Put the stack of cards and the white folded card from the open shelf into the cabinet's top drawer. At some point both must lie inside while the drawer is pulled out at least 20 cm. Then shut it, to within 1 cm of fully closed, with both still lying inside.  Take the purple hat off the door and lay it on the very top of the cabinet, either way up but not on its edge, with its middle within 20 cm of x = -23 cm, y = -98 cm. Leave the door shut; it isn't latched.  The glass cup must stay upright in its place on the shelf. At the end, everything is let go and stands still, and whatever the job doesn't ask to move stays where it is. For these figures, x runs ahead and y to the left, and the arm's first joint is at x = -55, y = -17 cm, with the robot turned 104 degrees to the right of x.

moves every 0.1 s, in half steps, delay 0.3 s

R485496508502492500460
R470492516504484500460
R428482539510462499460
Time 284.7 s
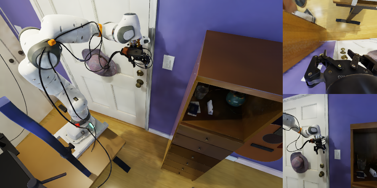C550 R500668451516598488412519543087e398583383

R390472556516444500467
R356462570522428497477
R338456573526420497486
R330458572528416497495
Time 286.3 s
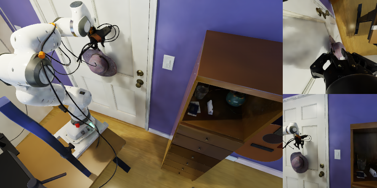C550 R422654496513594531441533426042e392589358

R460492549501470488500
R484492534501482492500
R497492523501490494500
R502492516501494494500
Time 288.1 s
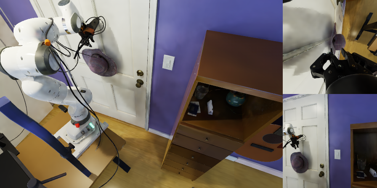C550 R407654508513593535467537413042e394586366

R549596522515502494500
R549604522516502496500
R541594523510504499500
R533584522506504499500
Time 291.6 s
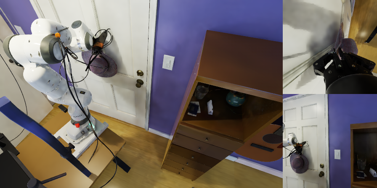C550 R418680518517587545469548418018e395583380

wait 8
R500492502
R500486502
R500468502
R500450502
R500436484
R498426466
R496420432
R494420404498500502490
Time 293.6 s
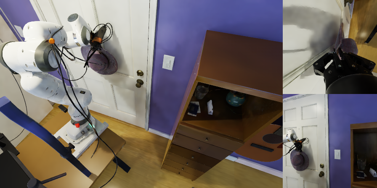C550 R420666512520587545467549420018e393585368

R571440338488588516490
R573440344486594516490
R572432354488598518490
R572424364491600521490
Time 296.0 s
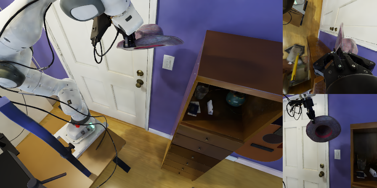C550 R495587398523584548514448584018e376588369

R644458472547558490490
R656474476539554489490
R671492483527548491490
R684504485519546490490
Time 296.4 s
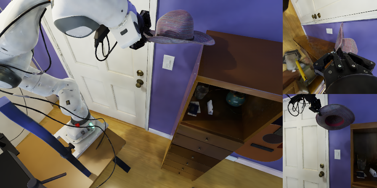C550 R511574387549565558536424554018e376588369

R690510488515544490490
R694510490511544491490
R685512493509540491490
R675508494509538491490
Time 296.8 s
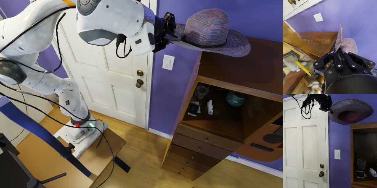C550 R535573381567554550543416532017e383586372

R645520498507528491490
R617530500505520493490
R585542504505510495490
R561548506503504496490
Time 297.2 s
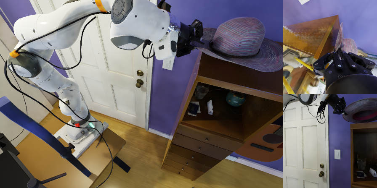C550 R560577377579550536546413519017e397583378

R543544507
R533540506
R523532509
R517524510
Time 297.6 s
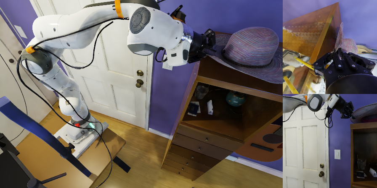C550 R572586376582549531547413514017e407583381

R512514513
R510506513
R508502513
R508502513
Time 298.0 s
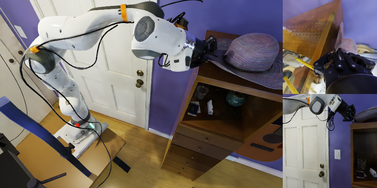C550 R574590376582549530547413514017e408584382

R508502515
R508502515
R508502513
R507502511
R505500509
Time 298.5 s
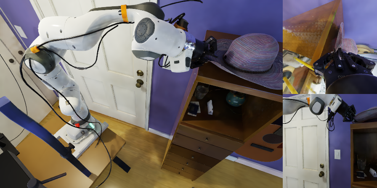C550 R574590376582548531546412514017e409584382

R503500508
R500498504
hold
hold
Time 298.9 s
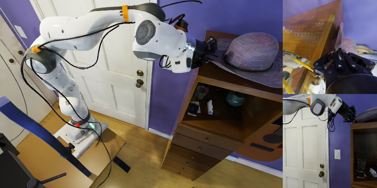C550 R575590377582547532544412515017e409584382

hold
R498498500502500500527
R498498500502500500527
R498498500500500500526
R498500500500500502518
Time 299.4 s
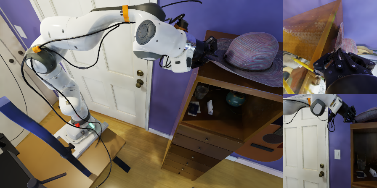C550 R576590377582547532544412515018e409584382

R498500500500500502509
hold
hold
hold
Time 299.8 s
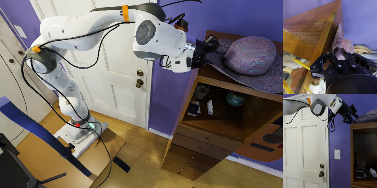C550 R576590377583546532544411514044e409584382

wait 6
R489498495
R479492493
R454476484
R430464474
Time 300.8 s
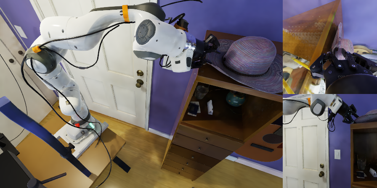C550 R575590377583547532544412514044e409584382

R410468459504500501500
R399478446509498505500
R397512418520498512500
R404542393529500519500
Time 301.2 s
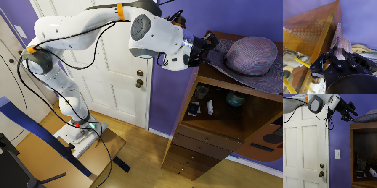C550 R571585374583547531545412514044e405583380

R420572377535502524500
R438588377539502523500
R469608397541504523500
R493624414539504521500
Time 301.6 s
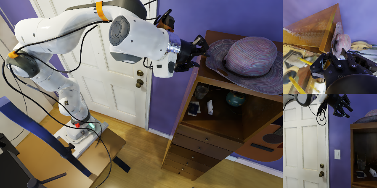C550 R555586358579550535552415505044e396583376

R526644430535504522500
R547658440531506522500
R561668442529506521500
R567670443527508521500
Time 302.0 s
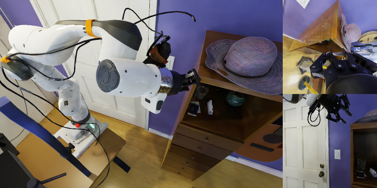C550 R548602342573552544563424485044e399584374

R572666445525508521500
R571660443523506521500
R579652452519502524500
R586648459515498524500
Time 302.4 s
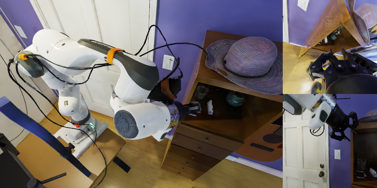C550 R553624336569552551570435471044e412585375

R594640478513492525500
R600634494511488527500
R593614503511488525500
R585596504509488521500
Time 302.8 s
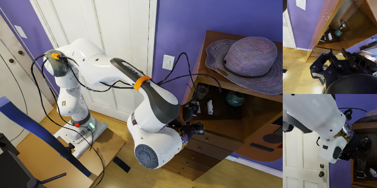C550 R561647331562553557578449463044e435593376

R566564500506490513500
R552540498505494509500
R537514493
R528500495
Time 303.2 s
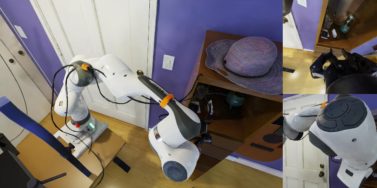C550 R572667333550558565587464466044e453606372

R522492495
R518492498
R518494498
R516496500
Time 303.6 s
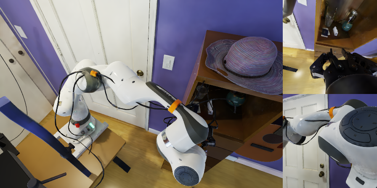C550 R574670333547559566588467467044e457611370

R514500500
R510502499
R506502499
hold
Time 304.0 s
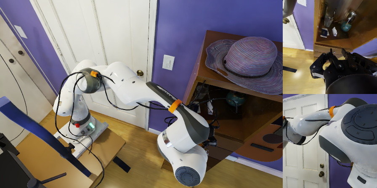C550 R576669332548558566588466466044e458612369

hold
hold
hold
hold
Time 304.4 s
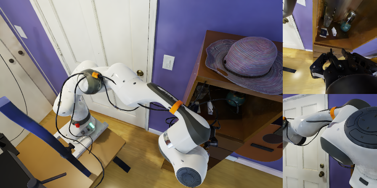C550 R577670332548557566588466466044e459613369

hold
R504512501495502493500
R508526503488504487500
R523566507474512471500
R534602514461518459500
R537630526451522450500
R530642533447524444500
R520642532445526444500
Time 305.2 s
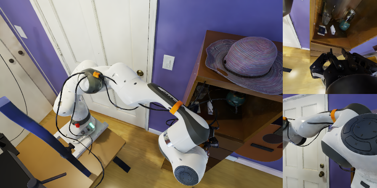C550 R582676331557557559582454466044e459613373

R511640525445526448500
R506616517453522462500
R511598511458516473500
R519570506468510486500
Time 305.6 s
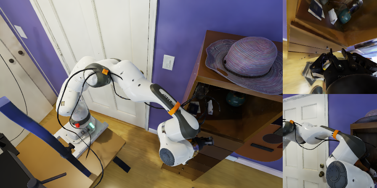C550 R592696336580547538559424471044e461613382

R525554505477508493500
R527538503482506498500
R529530502484504502500
R522526499484504504500
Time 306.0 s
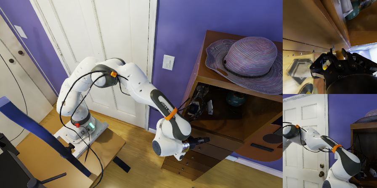C550 R595708340587541528547415477044e464617385

R514522496486504504500
R505518491488504503500
R499516490488504503500
R497514488488504503500
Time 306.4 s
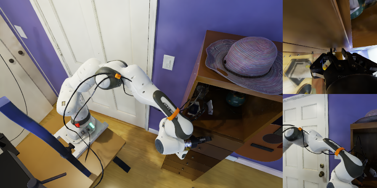C550 R600710342588540527546414478044e466620386

R495512489488504503500
R495512491488504503500
R495512493490502503500
R496508499492502503500
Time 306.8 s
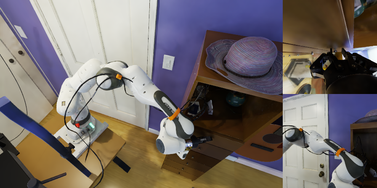C550 R601711341588540526546414479044e467621386

R496506500
hold
hold
hold
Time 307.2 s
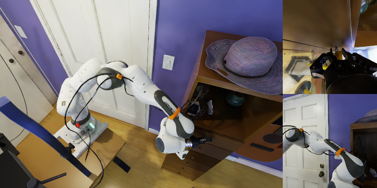C550 R600713341587543523547414482044e467621387

R498498496
R498498498
R498498498
R498498498
R498498498
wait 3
